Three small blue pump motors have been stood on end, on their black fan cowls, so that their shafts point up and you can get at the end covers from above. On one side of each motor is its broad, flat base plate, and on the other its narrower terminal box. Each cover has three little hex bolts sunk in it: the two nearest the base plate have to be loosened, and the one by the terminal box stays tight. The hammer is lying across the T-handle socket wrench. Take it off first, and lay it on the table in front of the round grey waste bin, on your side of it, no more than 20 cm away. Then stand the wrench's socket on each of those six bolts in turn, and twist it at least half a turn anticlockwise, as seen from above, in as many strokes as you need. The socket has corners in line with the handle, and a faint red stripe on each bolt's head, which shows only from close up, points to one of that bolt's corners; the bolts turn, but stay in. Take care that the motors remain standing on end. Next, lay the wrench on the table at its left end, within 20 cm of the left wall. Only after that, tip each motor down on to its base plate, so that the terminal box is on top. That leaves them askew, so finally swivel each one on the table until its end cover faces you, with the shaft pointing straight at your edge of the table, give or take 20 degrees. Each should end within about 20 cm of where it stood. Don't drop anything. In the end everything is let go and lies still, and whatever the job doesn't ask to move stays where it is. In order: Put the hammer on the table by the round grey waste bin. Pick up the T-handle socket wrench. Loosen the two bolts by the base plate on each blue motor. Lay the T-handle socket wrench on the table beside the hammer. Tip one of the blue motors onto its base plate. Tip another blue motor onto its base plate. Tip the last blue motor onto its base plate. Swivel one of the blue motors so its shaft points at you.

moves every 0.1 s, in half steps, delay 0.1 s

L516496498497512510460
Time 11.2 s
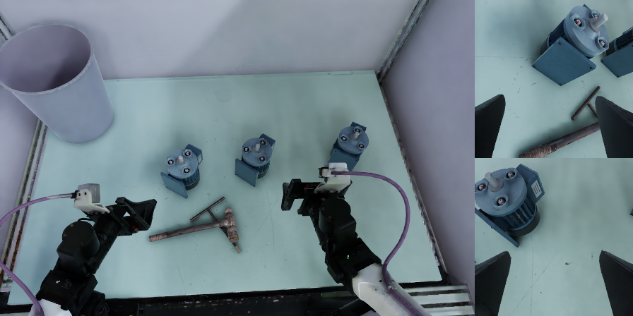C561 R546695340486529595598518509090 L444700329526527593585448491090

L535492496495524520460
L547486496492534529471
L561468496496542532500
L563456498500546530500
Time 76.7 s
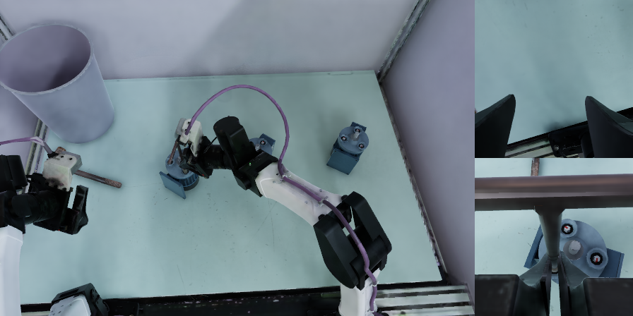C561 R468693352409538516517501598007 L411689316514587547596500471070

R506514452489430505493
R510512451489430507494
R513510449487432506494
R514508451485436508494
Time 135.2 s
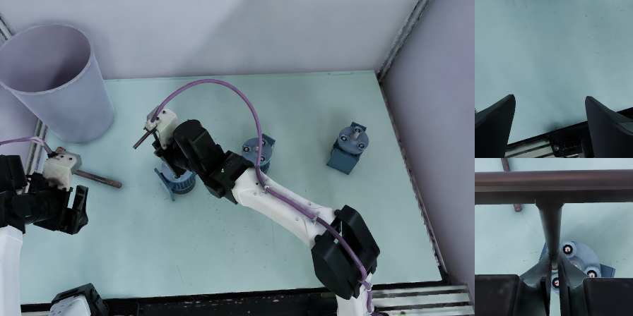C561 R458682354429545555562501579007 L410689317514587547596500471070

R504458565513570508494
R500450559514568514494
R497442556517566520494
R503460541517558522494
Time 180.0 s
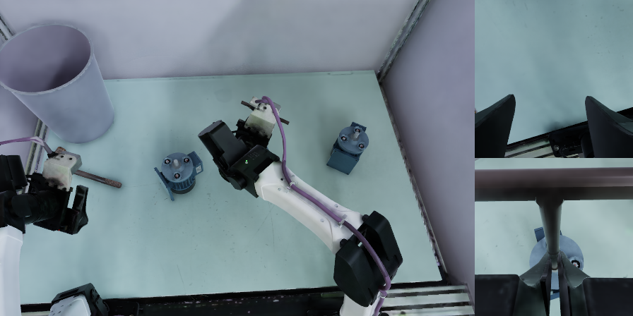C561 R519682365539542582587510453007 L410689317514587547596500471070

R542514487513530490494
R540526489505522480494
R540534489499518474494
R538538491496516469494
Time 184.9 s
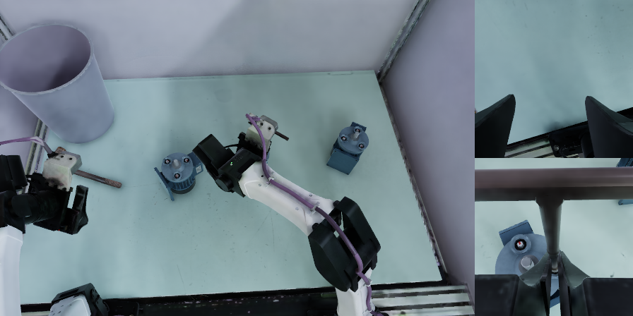C561 R525693364556535575581497442007 L410689317514587547596500471070

R500500500500500500494
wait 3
R499514496494498499494
R499526494490498499494
R488506502495490509494
R476484511500484518494
R469480518502476518494
R467478524505470521494
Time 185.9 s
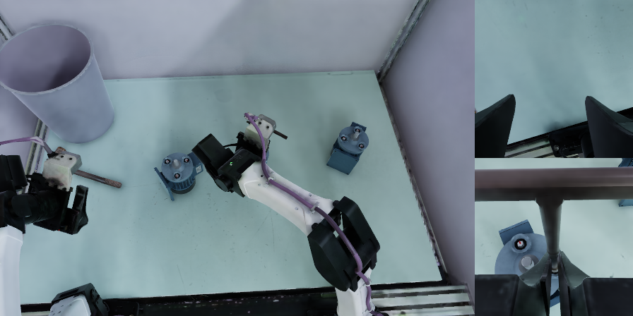C561 R523693365552537577583496445007 L410689317514587547596500471070

R471474524508462517494
R471468524510454513494
R473462523515446512494
R473456521517440510494
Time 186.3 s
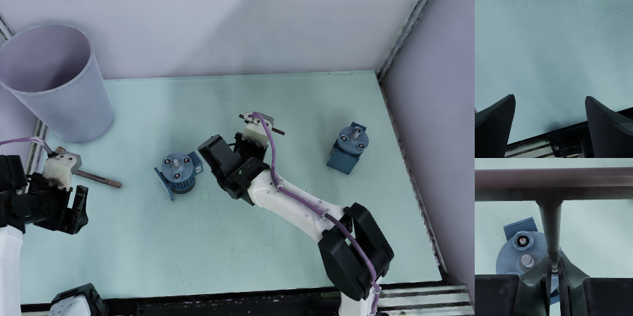C561 R521693366538538584591498459007 L410689317514587547596500471070

R474454517519436511494
R472450514519434509494
R472446510521434509494
R471442508523434509494
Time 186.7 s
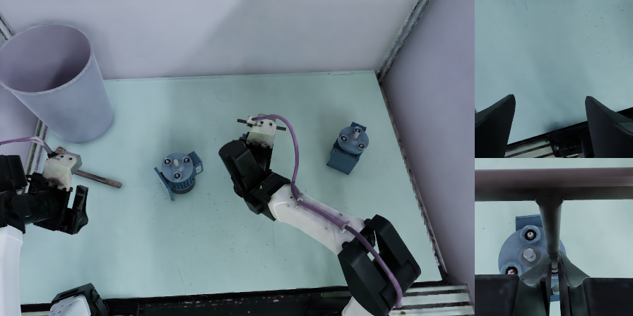C561 R520693366515538591599499484007 L410689317514587547596500471070

R471442504523434509494
R472444500523432509494
R472444498523432509494
R472444494523430507494
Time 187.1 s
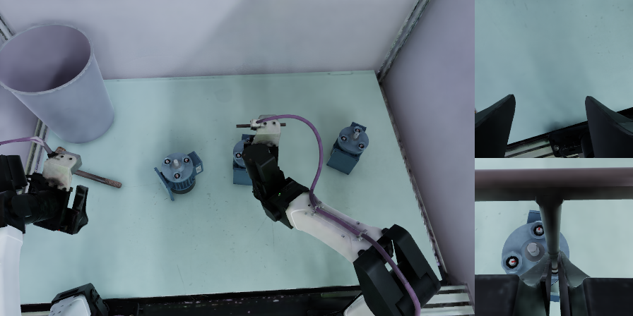C561 R519693365491537592599499510007 L410689317514587547596500471070

R473444490523430507494
R473444488523430507494
R474444484524430505494
R474446482526430505494
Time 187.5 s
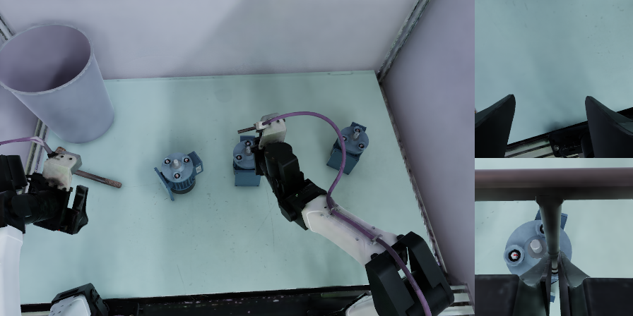C561 R519693365468537587594500535007 L410689317514587547596500471070

R474458482520428505494
R476472485514428504494
R478472481514428504494
R479472477514428504494
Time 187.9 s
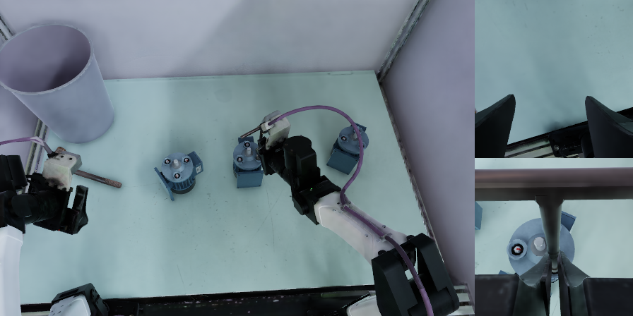C561 R519693364446537576582500558007 L410689317514587547596500471070

R479474477513428506494
R479476477513428506494
R481476475513428506493
R485478474511428508494
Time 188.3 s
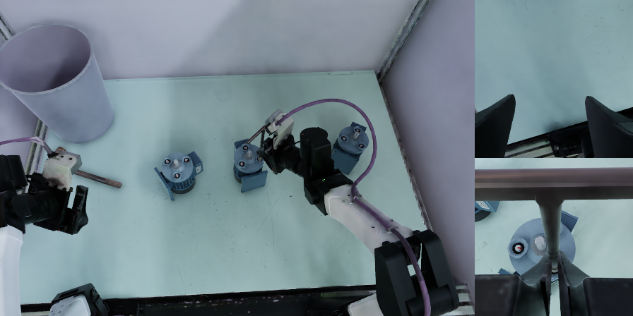C561 R519693363429536560564500577007 L410689317514587547596500471070

R488478470511428508494
R490478468509430509494
R493480465509430511494
R493480463508430513494
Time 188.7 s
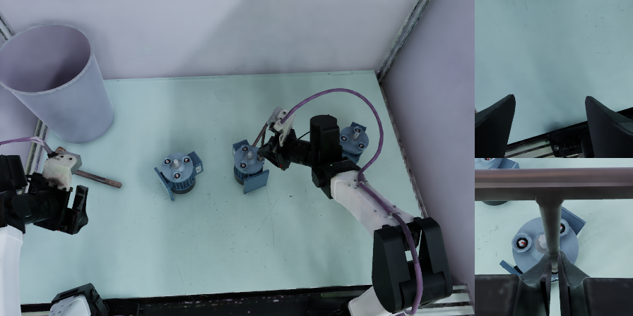C561 R519693362416536540543501590007 L410689317514587547596500471070

R495478461506432515494
R497478459504434517494
R499474462504440519494
R500472466503446521494
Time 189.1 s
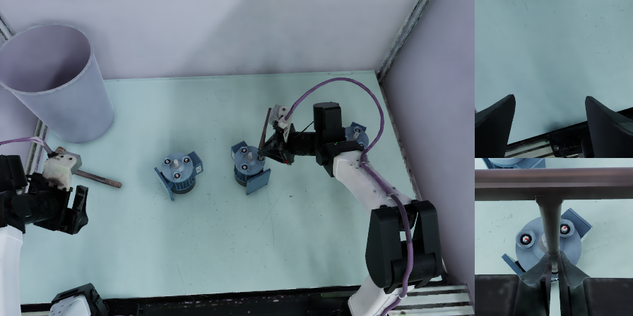C561 R519693362408535518520501598007 L410689317514587547596500471070

R500468466503452521494
R500466468503458523494
R498464471501464524494
R499462478501468524494
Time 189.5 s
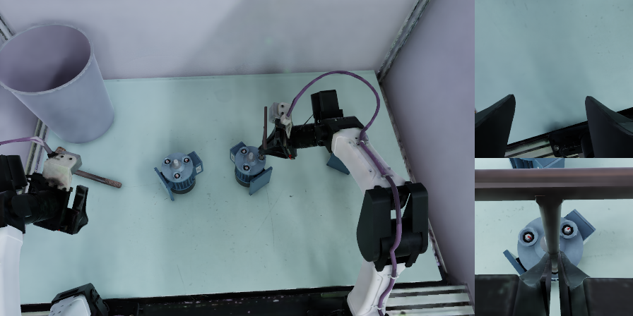C561 R519693362407536502502500600007 L410689317514587547596500471070

R498460484501476524494
R497458490503480527494
R497458492503488527494
R496458499503492527493
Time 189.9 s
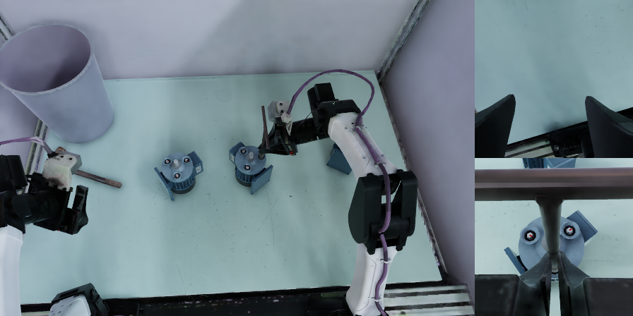C561 R519693362407536493492499600007 L410689317514587547596500471070

R498454498503504527494
R499452494503514527494
R499428490510514528494
R498402484519508523494
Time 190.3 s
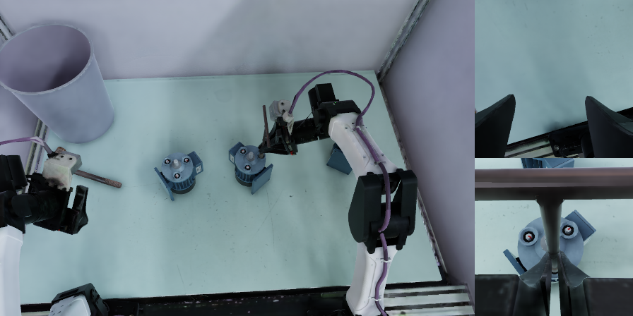C561 R519692362406533498497499600007 L410689317514587547596500471070

R498380484523502521494
R499374478529496522494
R500404468516506516494
R503438462504514513494
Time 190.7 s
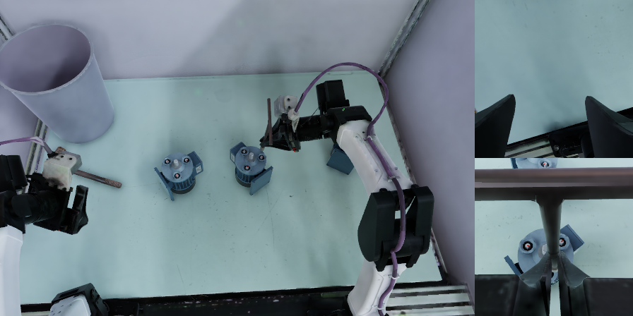C561 R519680362405530504500488599007 L410689317514587547596500471070

R506466456495524509494
R507480463491532505494
R508484471492534503494
R507482477494532501494
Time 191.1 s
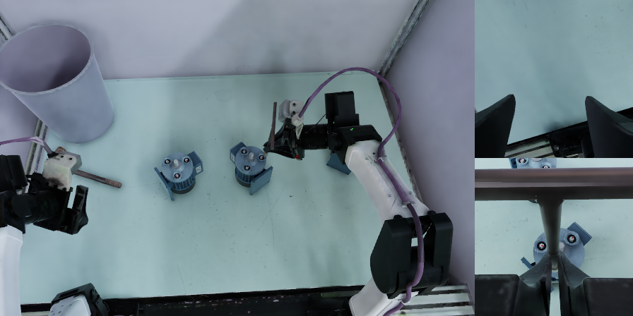C561 R522680356407533517516495599007 L410689317514587547596500471070

R501480480496528501494
R498482486499518504494
R498488484499516504494
R500490482499514504494
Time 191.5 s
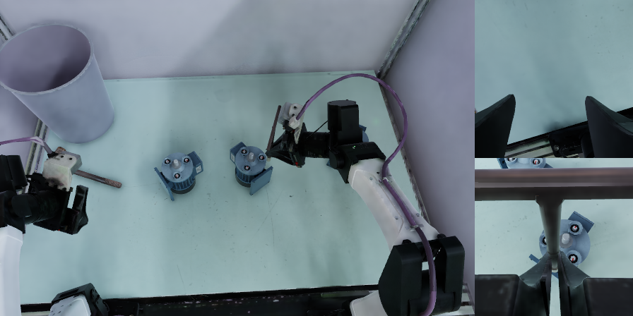C561 R522679354411536528529499596007 L410689317514587547596500471070

R501492476498516502494
R501488474500516502494
R499484480503510504494
R498484484505504505494
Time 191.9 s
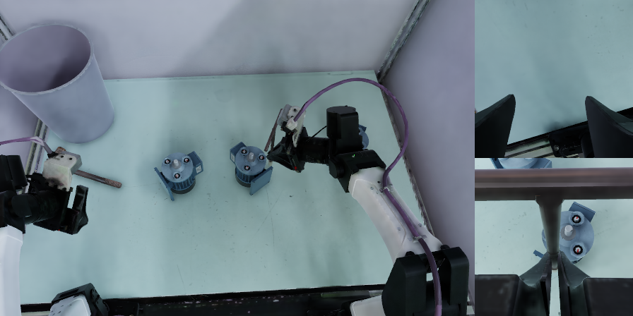C561 R523681352415540534539503592007 L410689317514587547596500471070

R495484489507500507494
R495486489507496507494
R493486489509494507494
R494484487509494507494
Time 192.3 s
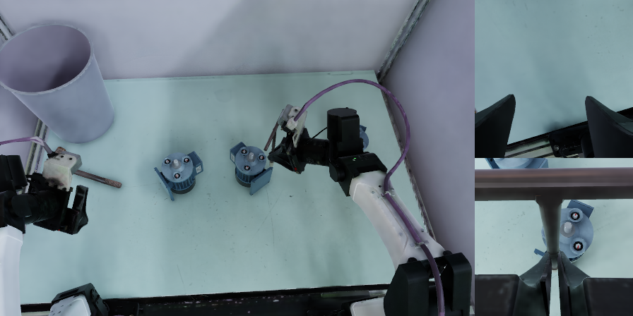C561 R524681352416541536541504591007 L410689317514587547596500471070

R493484489509494507494
R493482491507494507494
R493484495505494505493
R493494495501494504494
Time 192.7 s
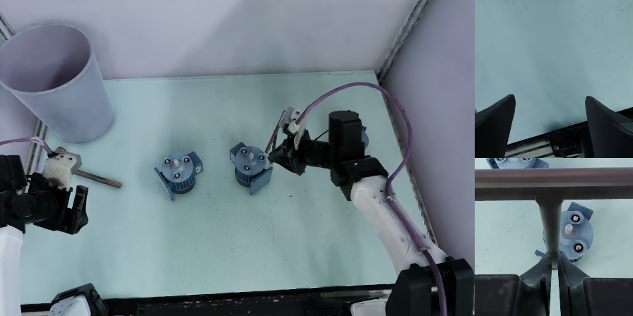C561 R523679351415537537540500592007 L410689317514587547596500471070

R497502496
R498504498
R500506498
R502508500
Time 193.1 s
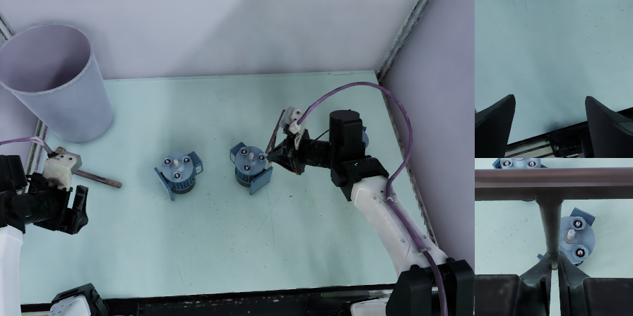C561 R523678351414536535538501592007 L410689317514587547596500471070

R502508500
R502508500
R502508500
R502508500
R502506500
R502506500
R502506500
R500506500
R500506500
R500506500
R502506500
R502506500
R502498514498514498494
R504492529500526498494
R508484543502536498494
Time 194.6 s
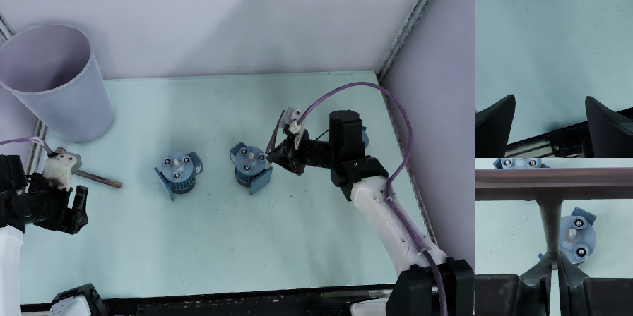C561 R523679351415537537541502591007 L410689317514587547596500471070

R507476553506544501494
R506470559508550501494
R504470561510554501494
R504472561512558502494
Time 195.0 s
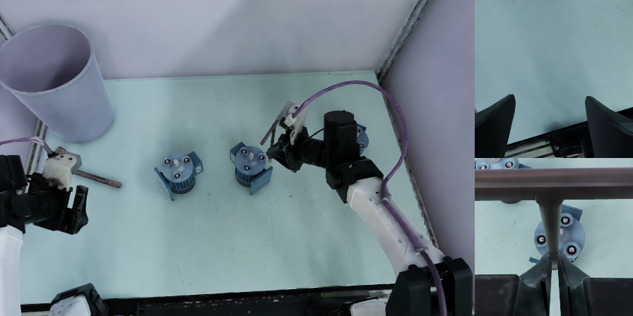C561 R523680356423540550556504583007 L410689317514587547596500471070

R506472563514560502494
R505464567516562504494
R505456571519562507494
R501448571527558512494
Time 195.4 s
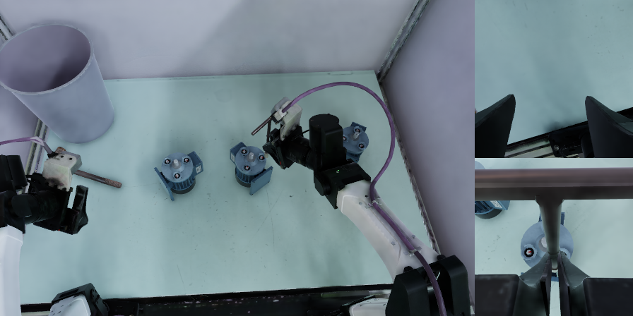C561 R521681361438542566573502568007 L410689317514587547596500471070

R497444566532554516494
R502466543532546516494
R505490521528538516494
R510490513524528513494
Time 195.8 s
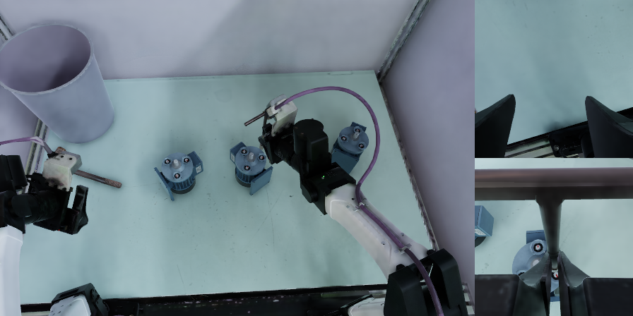C561 R519683364449536578584500554007 L410689317514587547596500471070

R513484512521522511494
R510466517521518509494
R506468515519514509494
R505476511515512506494
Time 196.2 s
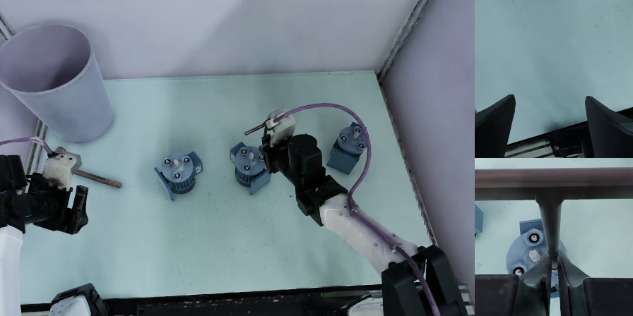C561 R521689363454536581587500549007 L410689317514587547596500471070

R503480510511510506494
R504478515511510506494
R502474516511508506494
R502480516510508503494
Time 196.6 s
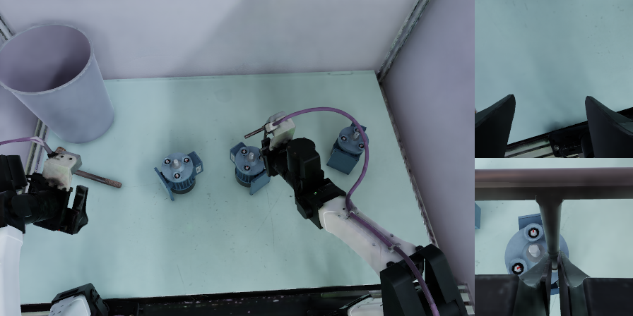C561 R521691362455537581587500549007 L410689317514587547596500471070

R502486516510508503494
R502490516508508503493
R502490514508508503494
R502488514508508503494
R504488513508508503494
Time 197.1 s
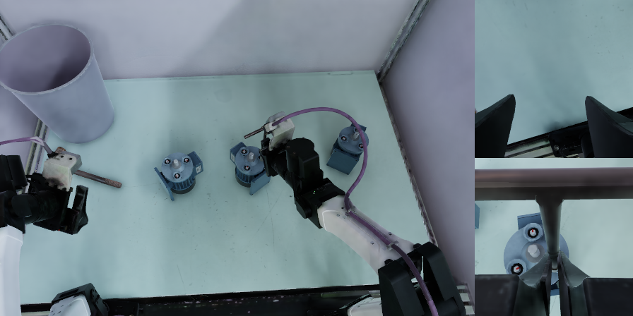C561 R521691363455537581587500549007 L410689317514587547596500471070

R504488513508508503494
R504488513508508503494
R504488513508508503494
R504488513506508503494
R503488510506506503494
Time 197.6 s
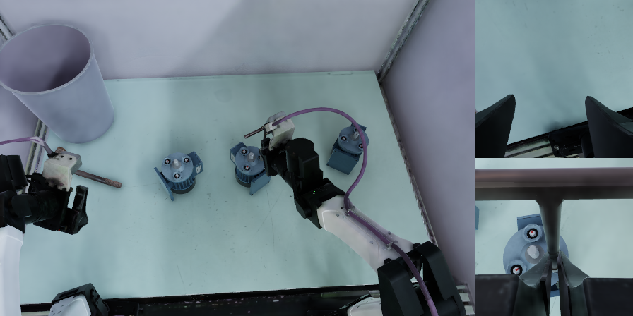C561 R521691363456537582588500548007 L410689317514587547596500471070

R503488508506506501494
R501488506506504501494
R499488504
R497490504
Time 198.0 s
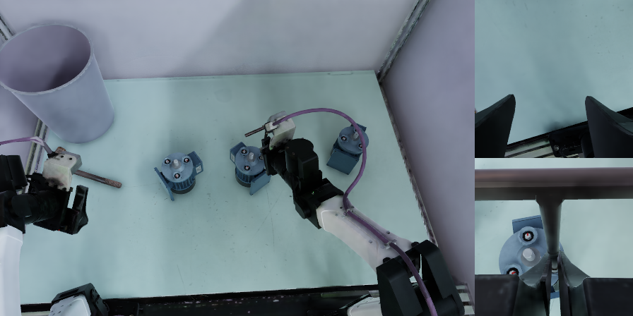C561 R521691364458536583589499545007 L410689317514587547596500471070

R498492502
R498494500
hold
hold
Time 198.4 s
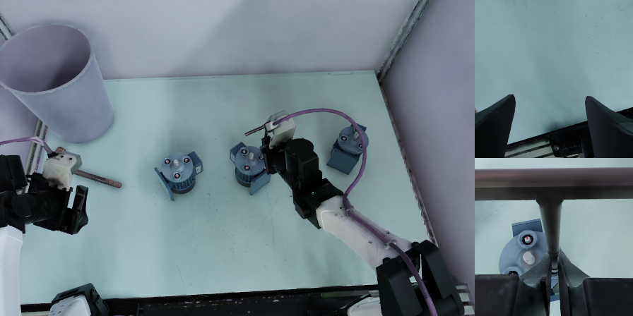C561 R521690365458534584589499545007 L410689317514587547596500471070

hold
R498500500
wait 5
R500506500
R500510500498500498493
R500514500
R500516502496500497494
R500520502
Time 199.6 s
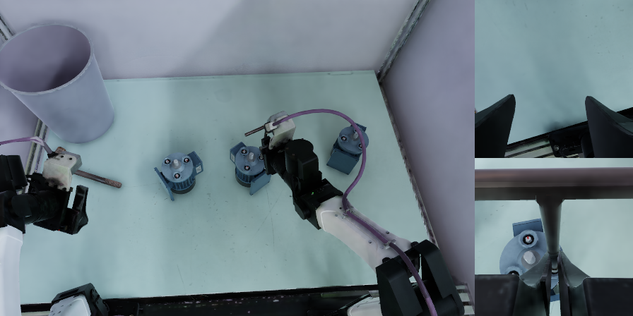C561 R521691364458534584589499545007 L410689317514587547596500471070

R500522502494500497494
R500522502494500497494
R500520502494500497494
R500522502494500497494
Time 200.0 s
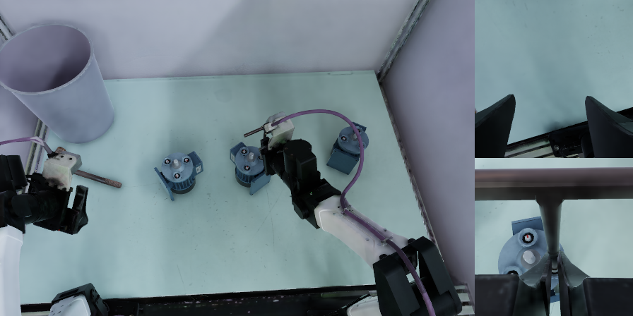C561 R521693365458536583589499545007 L410689317514587547596500471070

R502522500495500495494
R502526500493500495494
R502530500491500495494
R502534500491500495494
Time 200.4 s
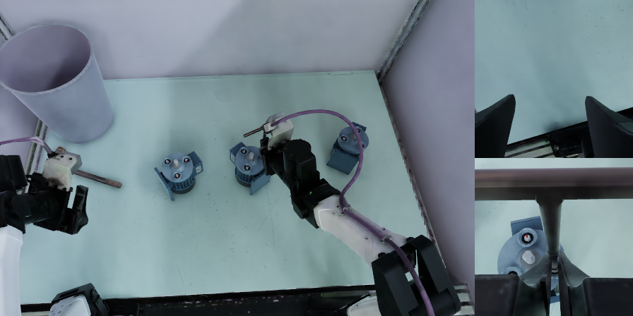C561 R521693365458535584589499545007 L410689317514587547596500471070

R500500500500500500494
R500500500
hold
hold
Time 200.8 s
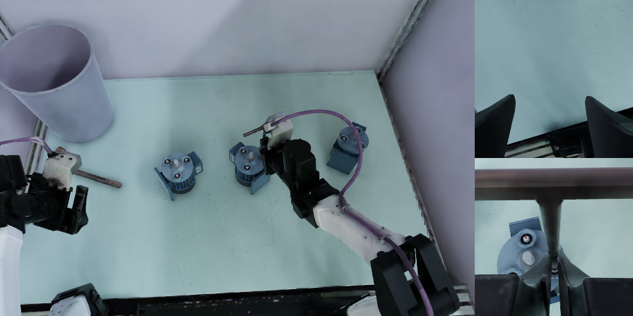C561 R521693365458535584589499545007 L410689317514587547596500471070

R505526491491500495494
R508548483483500492494
R505554474481490489494
R500558468479478489494
R492548469481466491494
R480538465483454494494
R479538461480444497494
R478538455480438499494
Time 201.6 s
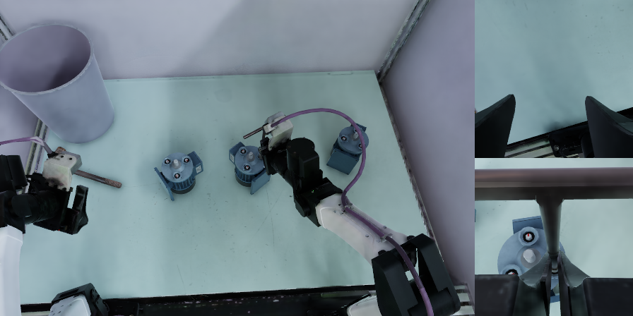C561 R520693365449535579583498555007 L410689317514587547596500471070

R477532457482434500494
R481526459484434500494
R485520464484436500494
R488516466486436502494
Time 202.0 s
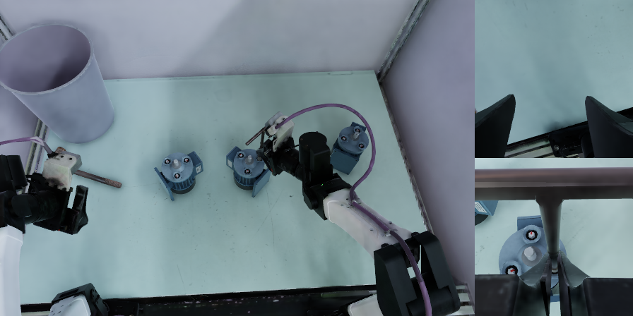C561 R518693363430534563567499575007 L410689317514587547596500471070

R492510467488438502494
R494506467490438503494
R499506464488440502494
R501504464487440504494
